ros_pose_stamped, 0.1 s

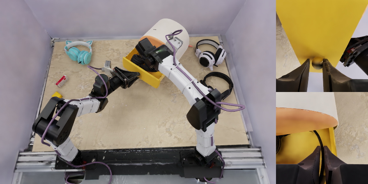R 432 -142 186, 57 -52 -64, -69 -72 -3, 7. L 390 3 159, 68 -72 -12, 8 -8 99, 22. Camera -26 -8 898, 40 1 -92, -2 -100 -1
right_pose: {position: {x: 0.4316, y: -0.1417, z: 0.1858}, orientation: {x: 0.839, y: -0.343, z: 0.398, w: 0.145}}
right_gripper: {position: 0.0068}
left_pose: {position: {x: 0.3899, y: 0.0026, z: 0.1595}, orientation: {x: 0.693, y: 0.279, z: 0.245, w: 0.618}}
left_gripper: {position: 0.0219}

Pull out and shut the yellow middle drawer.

right_pose: {position: {x: 0.4337, y: -0.1459, z: 0.1988}, orientation: {x: 0.831, y: -0.353, z: 0.406, w: 0.140}}
right_gripper: {position: 0.0000}
left_pose: {position: {x: 0.3898, y: 0.0025, z: 0.1596}, orientation: {x: 0.693, y: 0.279, z: 0.245, w: 0.618}}
left_gripper: {position: 0.0000}
